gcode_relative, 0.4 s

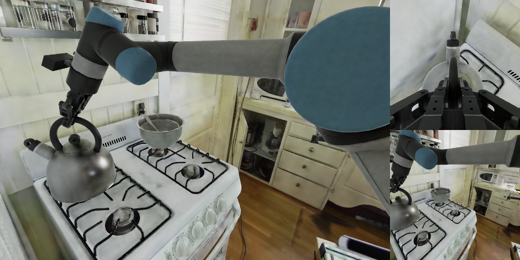R 894 41 296, 44 20 -87, 41 -91 0, 14. Camera 386 372 519, 32 -84 -43, -92 -38 5

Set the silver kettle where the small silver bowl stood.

G91 G1 X-104.2 Y11.3 Z4.1 A-0.2 B0.1 C15.1 S0.1
